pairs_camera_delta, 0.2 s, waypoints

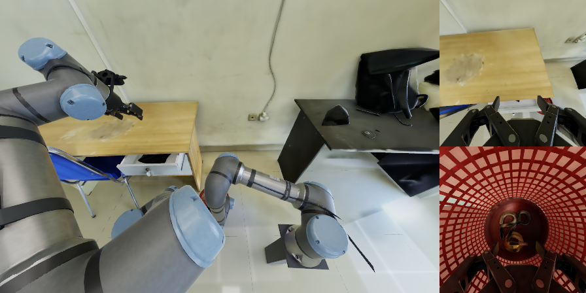R -38 550 1149, 3 70 72, 99 -13 9, 87. L -394 -127 592, 1 26 96, 100 3 -2, 88. Camera 548, -3 -70 -72

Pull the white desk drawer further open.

R: position x=-3 y=-67 z=-68 grip=+1
